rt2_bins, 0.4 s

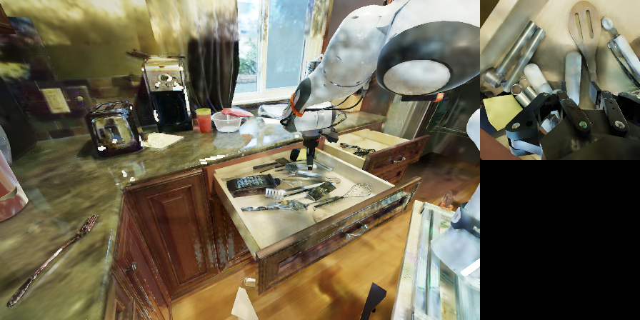R 488 -151 -105, -10 -11 -99, -40 92 -6, 41. Camera 205 602 336, 62 -62 -48, -72 -70 -3

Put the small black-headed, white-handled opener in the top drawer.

0 126 126 113 128 128 128 135
